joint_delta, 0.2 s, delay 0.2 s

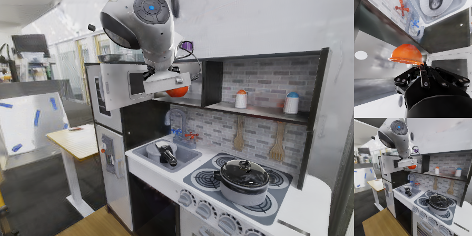R joints 5 13 -15 -118 92 136 -130, 698 1 355, 67 56 -49, -70 70 -15, 6. Camera 196 -467 405, 75 60 -27, 62 -78 -2

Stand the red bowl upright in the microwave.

R491609501621512485534494
